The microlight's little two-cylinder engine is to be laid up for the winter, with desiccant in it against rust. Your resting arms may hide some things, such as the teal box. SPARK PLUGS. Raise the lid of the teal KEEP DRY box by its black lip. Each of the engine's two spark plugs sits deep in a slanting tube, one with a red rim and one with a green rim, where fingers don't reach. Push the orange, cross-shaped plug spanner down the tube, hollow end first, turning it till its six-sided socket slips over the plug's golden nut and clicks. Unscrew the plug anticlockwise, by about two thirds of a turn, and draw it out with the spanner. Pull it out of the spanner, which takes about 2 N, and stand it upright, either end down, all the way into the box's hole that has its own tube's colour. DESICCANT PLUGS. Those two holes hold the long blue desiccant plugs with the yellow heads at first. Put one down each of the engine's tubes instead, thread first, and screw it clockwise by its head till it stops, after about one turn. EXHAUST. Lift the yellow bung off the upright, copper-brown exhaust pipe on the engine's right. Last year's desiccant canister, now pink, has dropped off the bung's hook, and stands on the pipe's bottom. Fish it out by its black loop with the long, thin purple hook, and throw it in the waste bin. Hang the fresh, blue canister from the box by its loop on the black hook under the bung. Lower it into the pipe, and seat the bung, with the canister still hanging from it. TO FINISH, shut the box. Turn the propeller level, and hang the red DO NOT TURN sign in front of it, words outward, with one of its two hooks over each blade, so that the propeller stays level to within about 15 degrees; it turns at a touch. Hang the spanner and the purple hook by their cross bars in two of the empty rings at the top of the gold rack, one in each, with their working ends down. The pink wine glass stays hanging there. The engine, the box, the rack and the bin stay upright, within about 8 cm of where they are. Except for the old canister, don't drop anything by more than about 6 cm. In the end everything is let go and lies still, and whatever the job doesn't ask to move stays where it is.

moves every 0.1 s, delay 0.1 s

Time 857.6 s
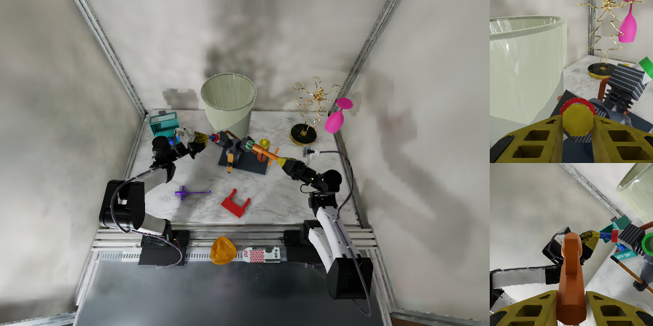C559 R533660351413486548522576561018 L463676388581501559559504420018

L504506503
L504506503
L504506503
L503505502
L502505502
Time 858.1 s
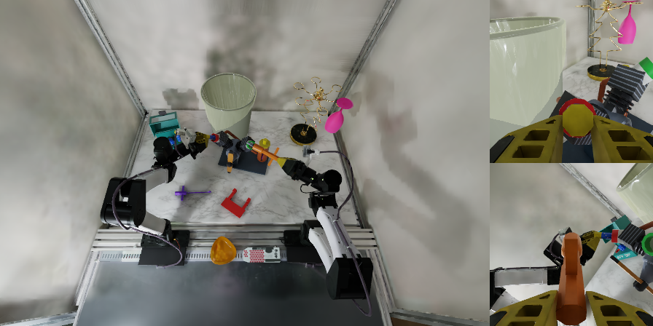C559 R533660351413486548522576561018 L464677389581500559559503419018

L500503502
L499502501
L499502501
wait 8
L499501500499500500515
L499501500499500500515
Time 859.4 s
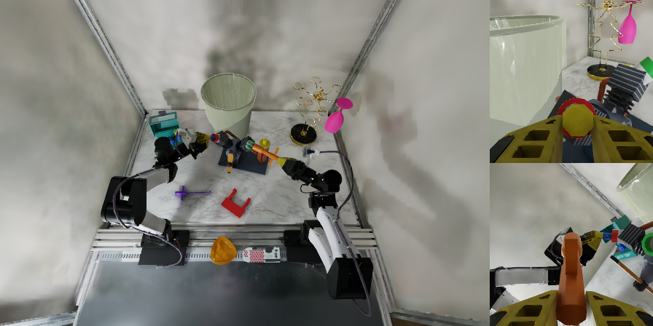C559 R533660351413486548522576561018 L464677389580500559559503420019

L500501500499500500513
L501499498
L502497497
L501497497
L493498489500502499500
L484500480499503499500
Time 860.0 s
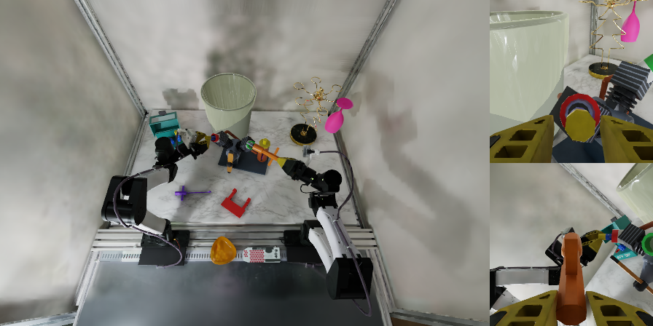C559 R533660351413486548522576561018 L464679389580502560560501420032

L471505480489497494500
L464504484480491490500
L474502488473488485507
L484501489469486482507
L493502491466484480514
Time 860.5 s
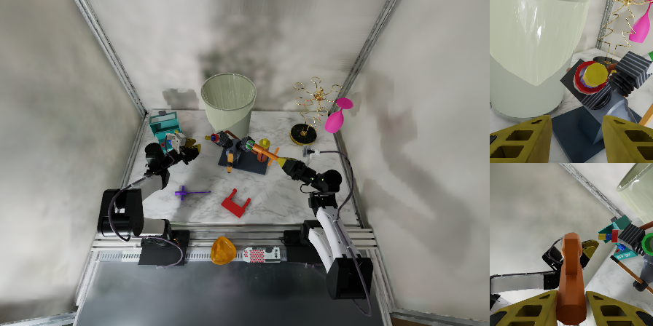C559 R533660351413486548522576561018 L453682384574507567567480429036

L494502493465482480511
L497502493464482480517
L497500494464482480512
L497493495466481480506
L497485496469481480500
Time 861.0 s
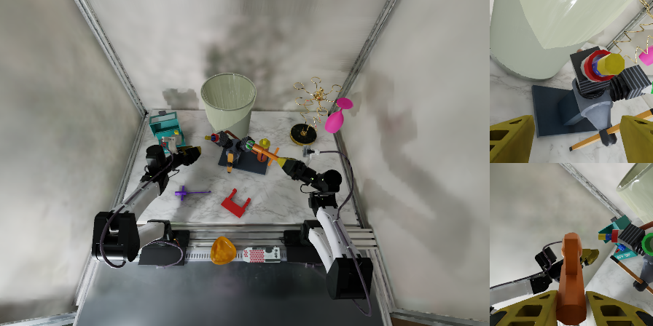C559 R533660351413486548522576561018 L451685380561526575569436466060

L498482495470481479500
L497482495470481479500
L499482495470481479500
L500481494470481480500
L502481494471482480500
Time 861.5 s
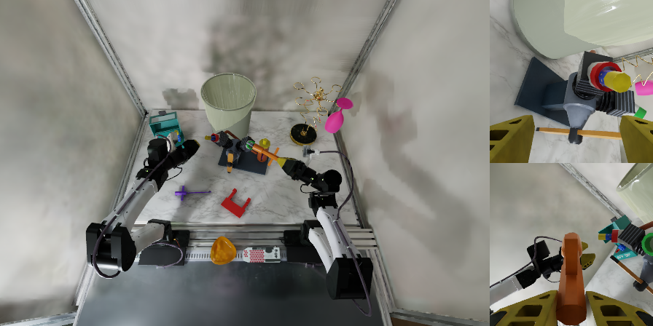C559 R533660351413486548522576561018 L451682378552543574554417511060

L502482495470482480500
L504486496469482479500
L505489497468482479500
L507490497467483479500
L507489497467483480500
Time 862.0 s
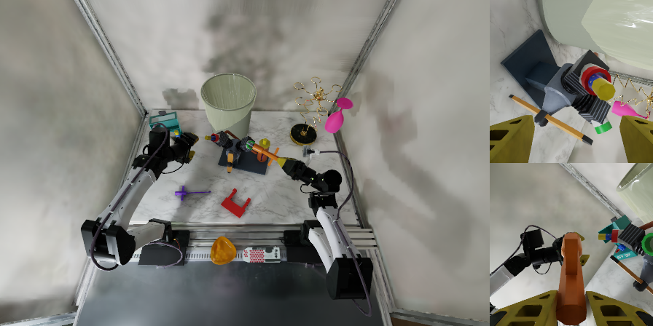C559 R533660351413486548522576561018 L453678378549557566530418549060

L509488497468484480500
L510489496467484480500
L512489495467484479500
L513488495467485478500
L511484503474488481500
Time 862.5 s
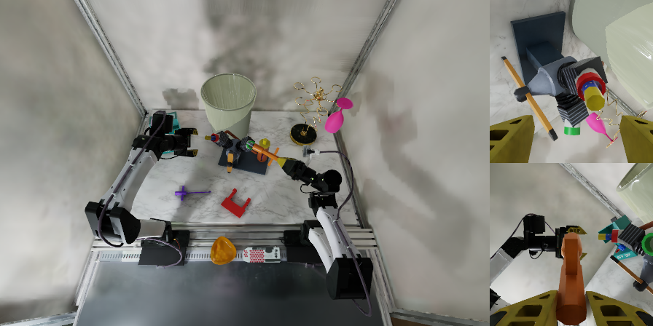C559 R533660351413486548522576561018 L454675380549570552499441581060

L508480512482490484500
L506482509490494489500
L502486503494497492500
L502490497497499495500
L502490498499500496500
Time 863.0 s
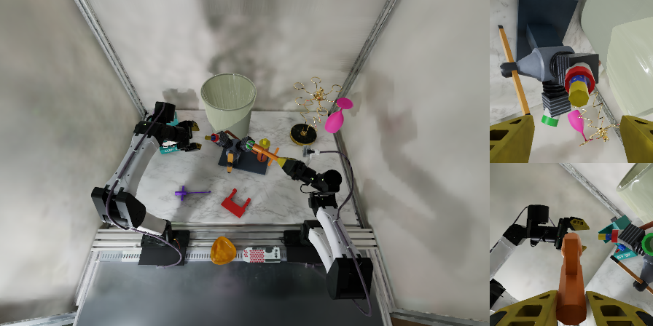C559 R533660351413486548522576561018 L456673383553573544483459590060

L503489499500501496500
L503489500500501497500
L502490500
L501494500
hold
